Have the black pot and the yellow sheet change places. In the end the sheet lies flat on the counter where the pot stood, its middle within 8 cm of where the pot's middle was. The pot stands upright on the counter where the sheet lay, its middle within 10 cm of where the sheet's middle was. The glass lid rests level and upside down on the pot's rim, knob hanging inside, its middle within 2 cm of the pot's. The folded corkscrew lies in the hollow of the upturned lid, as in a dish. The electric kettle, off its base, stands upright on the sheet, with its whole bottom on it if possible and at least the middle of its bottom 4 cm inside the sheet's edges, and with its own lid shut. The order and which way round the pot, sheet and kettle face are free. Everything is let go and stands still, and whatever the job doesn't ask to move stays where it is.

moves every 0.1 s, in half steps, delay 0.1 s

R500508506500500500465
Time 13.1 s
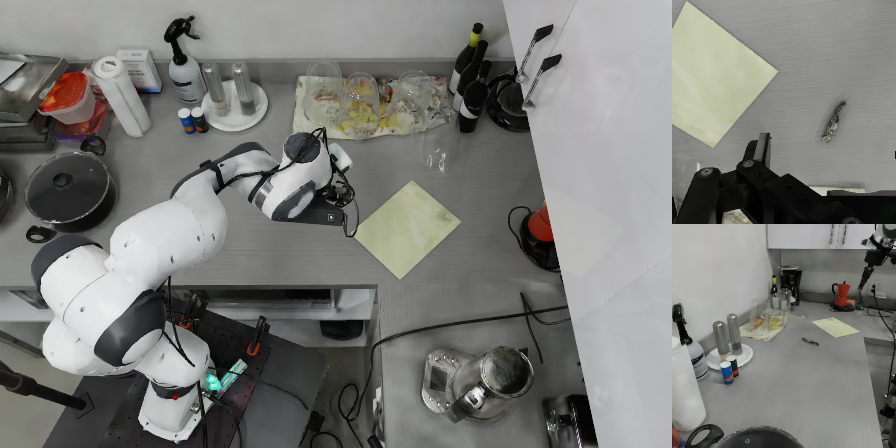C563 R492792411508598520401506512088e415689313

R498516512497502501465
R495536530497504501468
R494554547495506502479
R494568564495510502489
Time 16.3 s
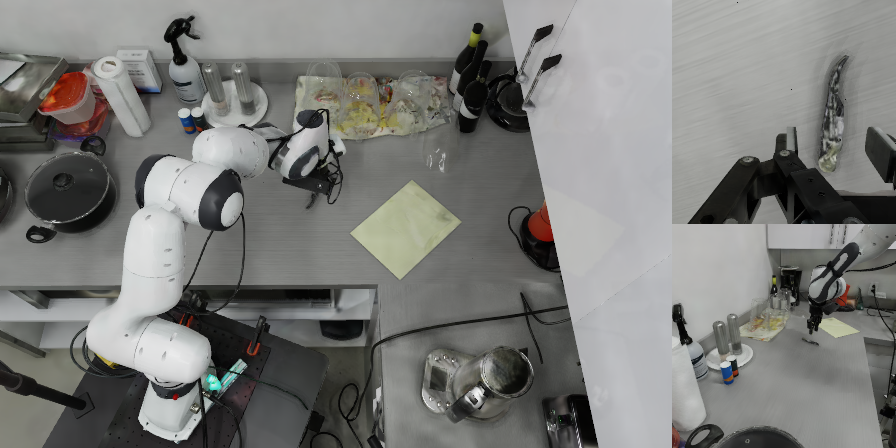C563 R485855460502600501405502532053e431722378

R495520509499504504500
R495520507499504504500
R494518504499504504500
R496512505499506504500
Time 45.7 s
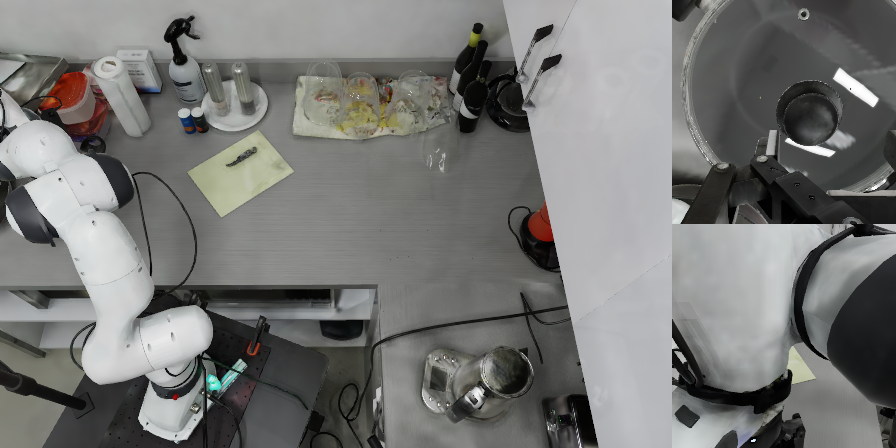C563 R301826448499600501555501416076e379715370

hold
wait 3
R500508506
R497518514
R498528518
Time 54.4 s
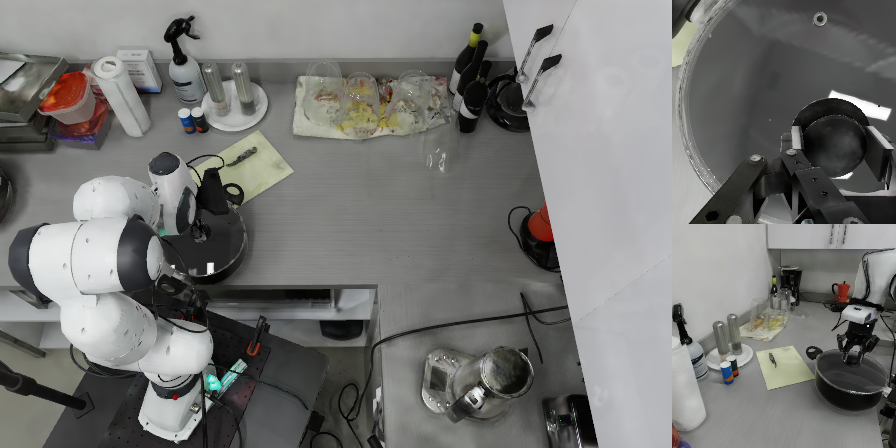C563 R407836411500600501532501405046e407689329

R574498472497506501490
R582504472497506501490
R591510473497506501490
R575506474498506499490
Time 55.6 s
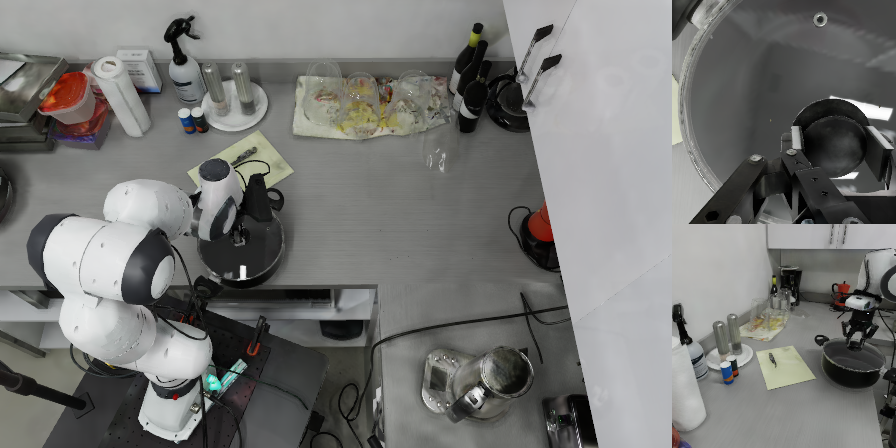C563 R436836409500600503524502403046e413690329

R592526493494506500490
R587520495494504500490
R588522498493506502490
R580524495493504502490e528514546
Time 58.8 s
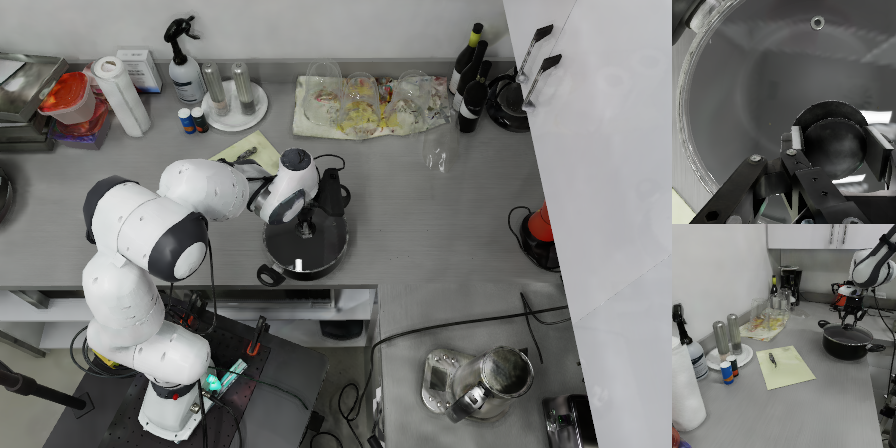C563 R481836416502600501513501401046e424696346

R582522521498508506490
R591520525498508506490e544538554
R609518529498510506490
R607522526498508506490
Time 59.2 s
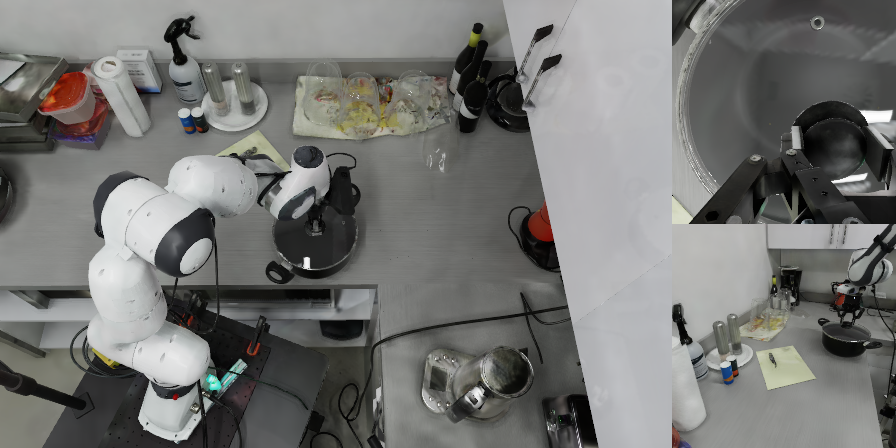C563 R489836418502600501510501400046e427698349

R594520523498508506490
R581520523498508506490
R577520524498508506490
R577520524500508506490
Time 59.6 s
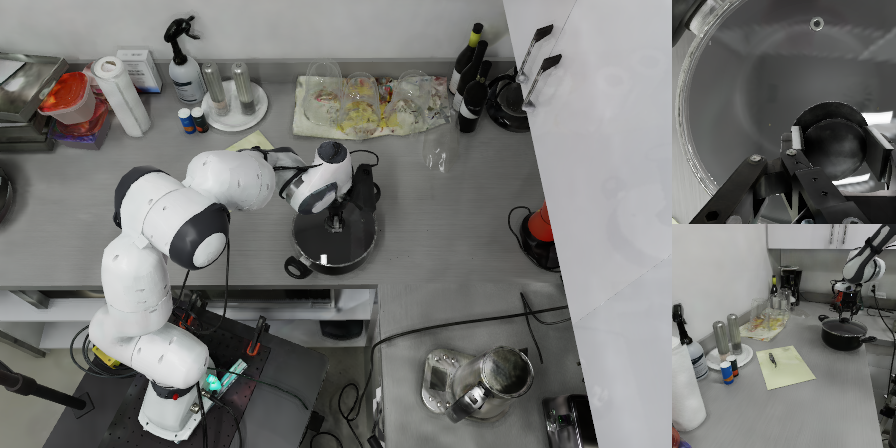C563 R502836420503600500506500400046e432702354

R577520522500508506490
R587514523499508508490e552548538
R605512527499510508490
R602512529500508506490
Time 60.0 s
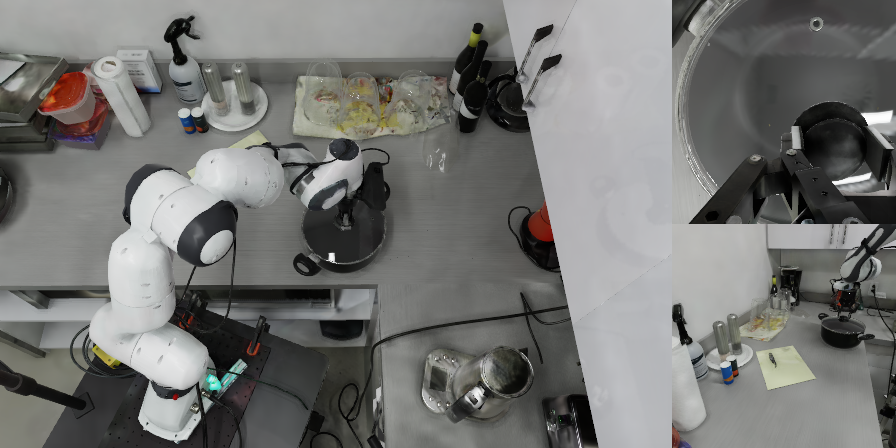C563 R509836422503600500504500400046e435705357

R590516528502508507490
R576514530501508509490
R572514530501508509490
R569510532501506509490
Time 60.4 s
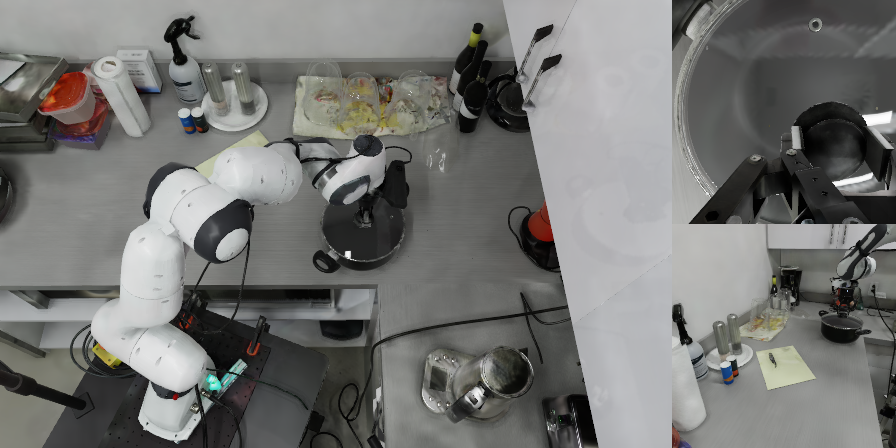C563 R522836424503600499500499400046e441711361

R568514529504506508490e551554523
R564516530503506510490
R563520527504506508490
R551522523504504508490
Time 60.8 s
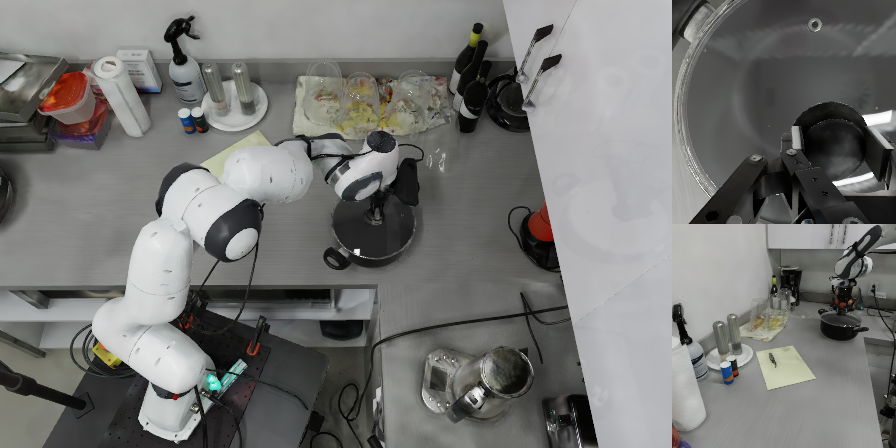C563 R530836426503600499498499400046e444715363

R535518521504504508490
R535512521503504510490e537538509
R539514523503504510490
R537510520504504508490
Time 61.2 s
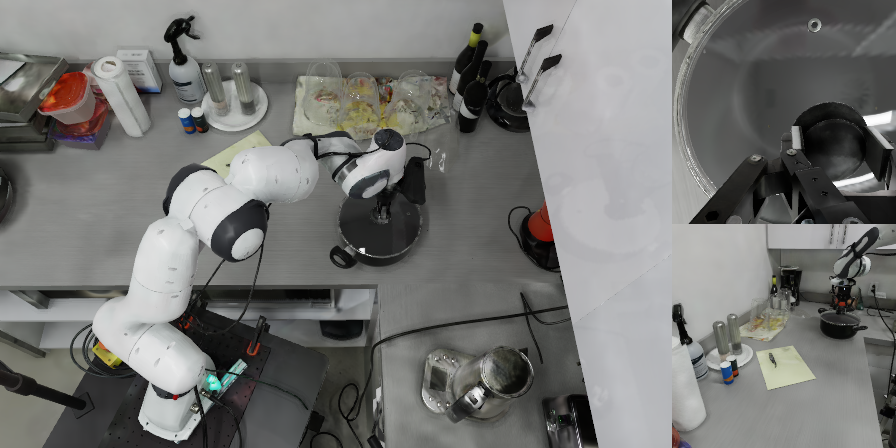C563 R534836427503600498497498400046e447718365

R530510517504504508490
R526508516504504508490
R518510515505504508490
R516512514505504508490
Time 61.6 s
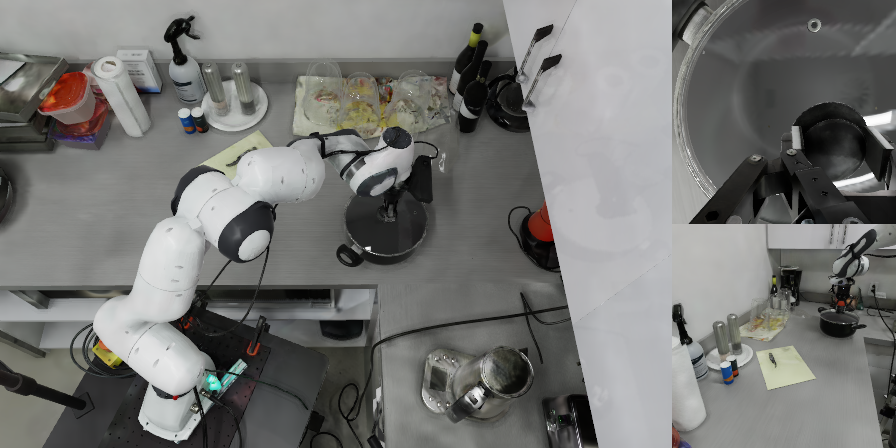C563 R538836428503600498496498400046e449720366

R512506513505504508490
R509508512505504510490
R505506510505504510490
R502508511505504508490
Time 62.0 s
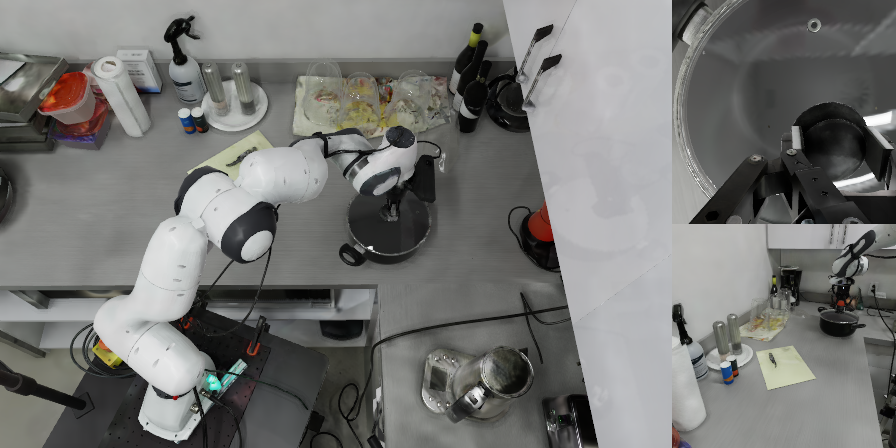C563 R540836429503600498496498400046e450722366

R500512511505504508490
R500500500500500500490
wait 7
R500492500
R500484500
R498462499
R498442499
R485432501
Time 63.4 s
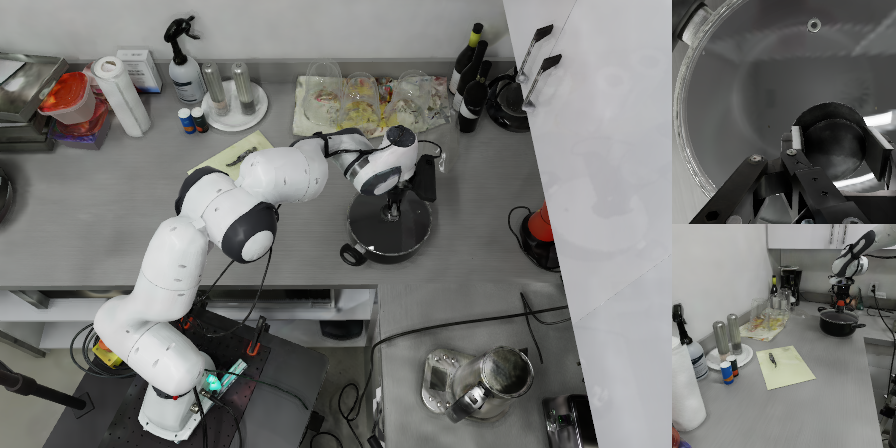C563 R540836429504600498496498400046e450722366

R472424501
R445434499
R421448495501504504490
R410466489500504506490
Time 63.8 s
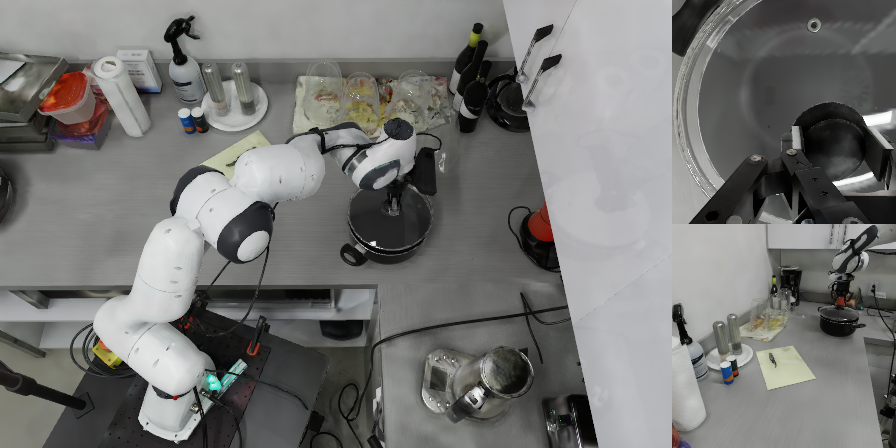C563 R539830430506600498497498400046e448719365

R409478486500504506490
R431492486
R452502485
R471510485
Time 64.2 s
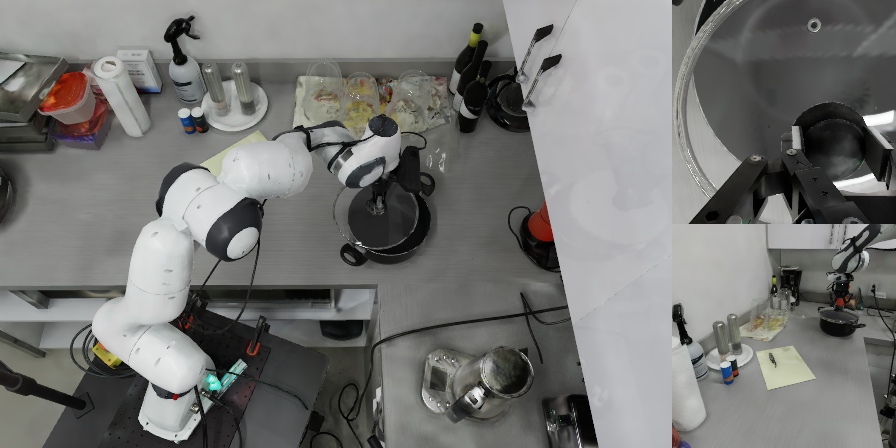C563 R529830430503600497497497400046e444715364

R481514489
R486508493
R488504498
R489498500
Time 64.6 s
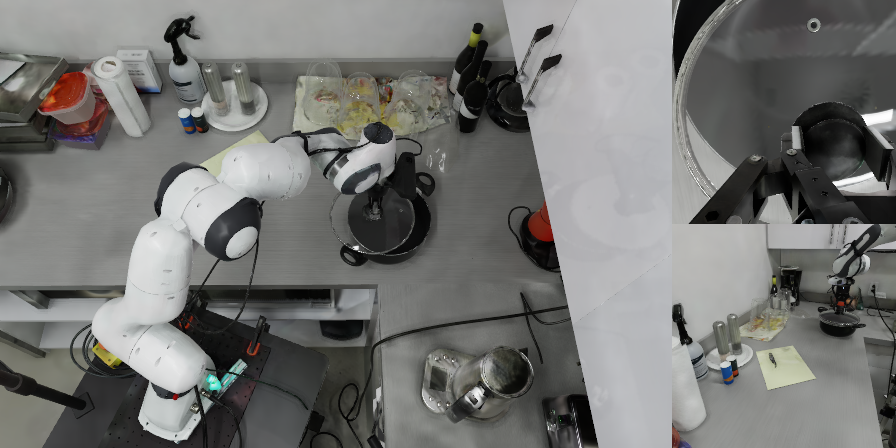C563 R528834429504600497497497400046e443714364

R489498500
R487498500503504503521
R487498500501504503521
R487498500501504503521
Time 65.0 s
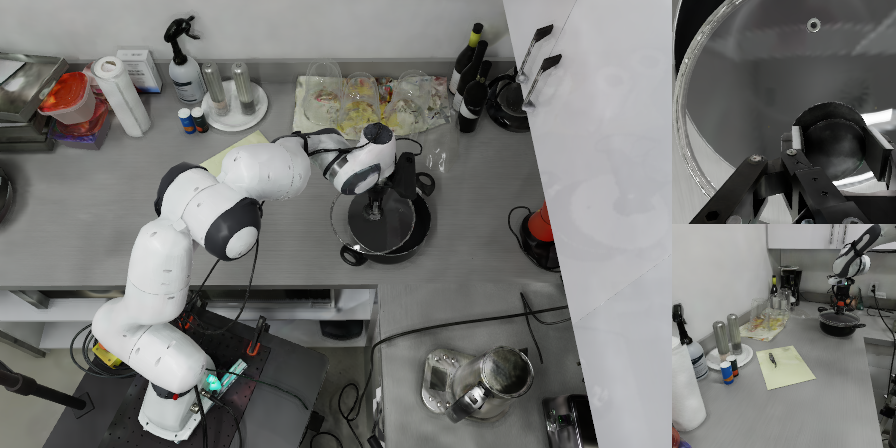C563 R528834429504600497497497400050e443714364

R487498500501504503512
R487498500
R488498498
R488496498
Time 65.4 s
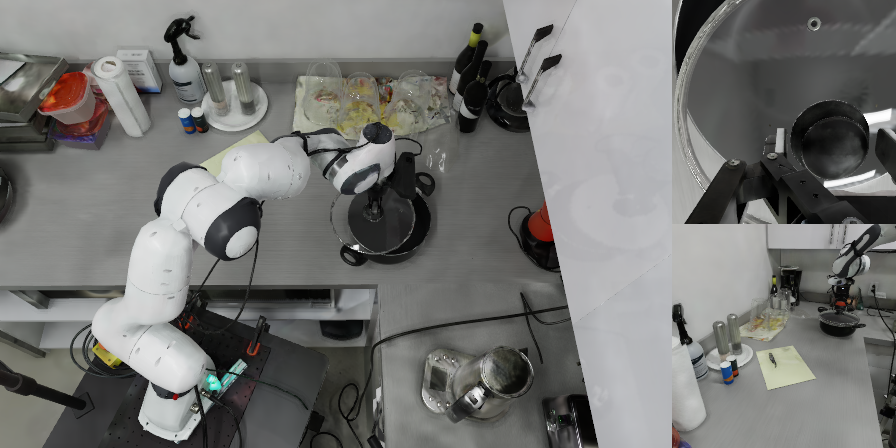C563 R527834429504600497496497400066e443714364

R490496498
R494496500
R496498501
hold
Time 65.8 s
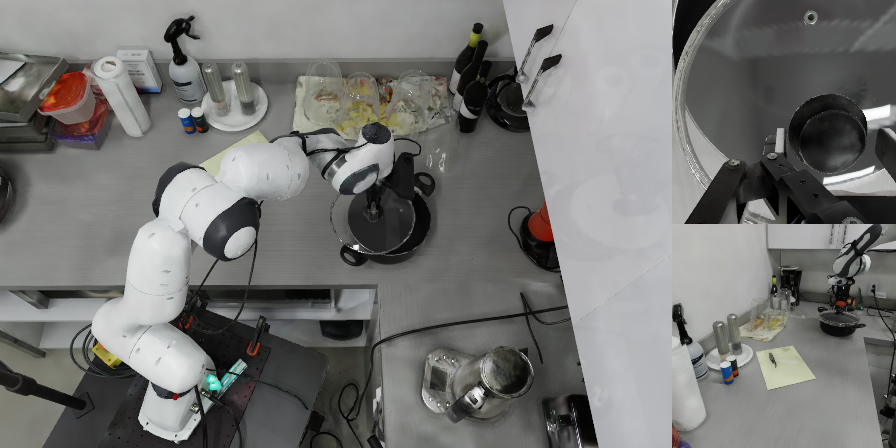C563 R526834429504600497495498400066e443714363

hold
hold
hold
hold
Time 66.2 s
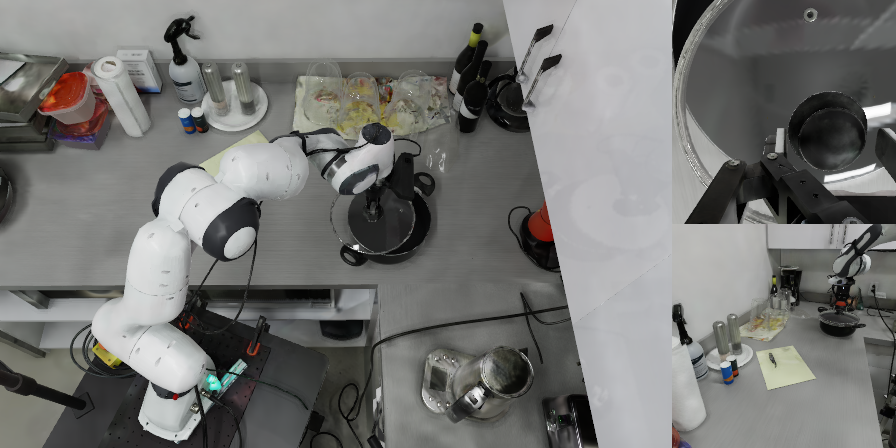C563 R526834429503600498495498400066e443713363

R500488500
R497476501
R492458499497496497500
R484442498493492495500
R475440493485486488500
R468442488477480481500
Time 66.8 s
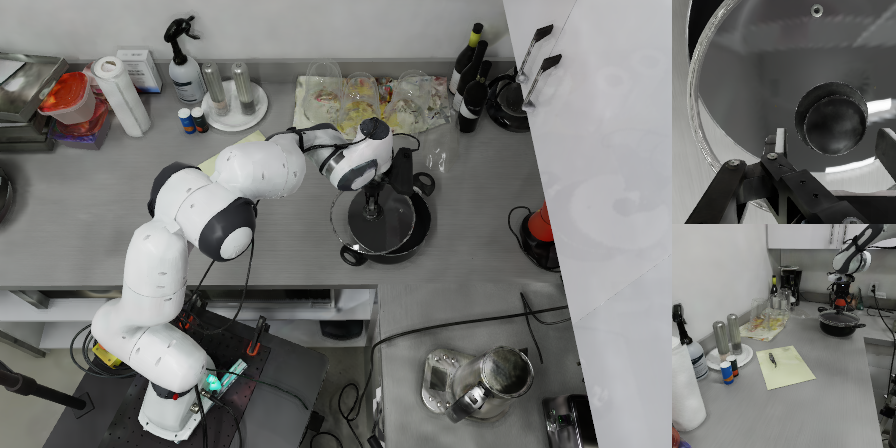C563 R525829430504600498497498400066e441711362

R461458484471476475500
R457474482466472471500
R457484482465470468500
R462486482465470468500
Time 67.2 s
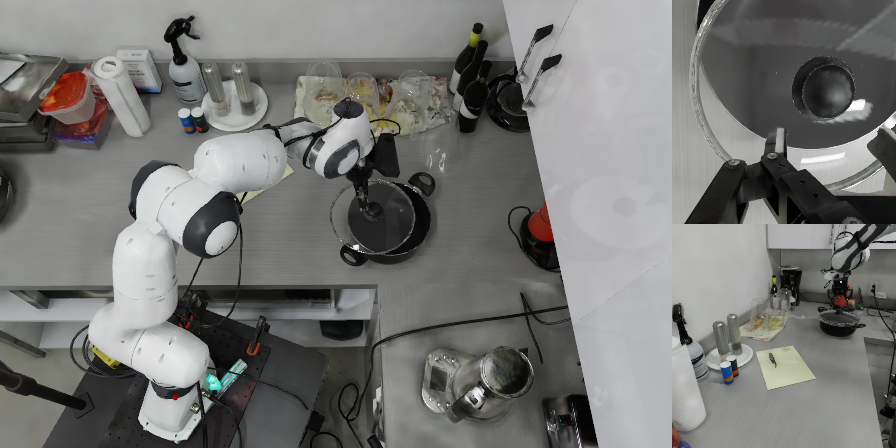C563 R518823430516598487509486401066e434708361

R464486483465470466500
R468484484465470466500
R468486484466468464500
R469490487466468464500
